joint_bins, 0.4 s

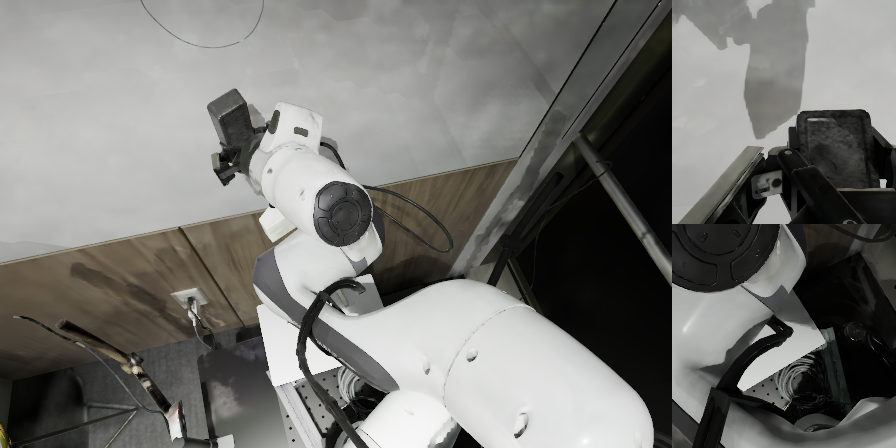R joints 30 -37 -26 -157 -29 183 5, 518 101 499, 83 30 -48, -37 93 -6, 51. Camera 15 69 1047, 48 -13 -87, -27 -96 0

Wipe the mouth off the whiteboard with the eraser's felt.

169 114 79 124 129 104 86 35
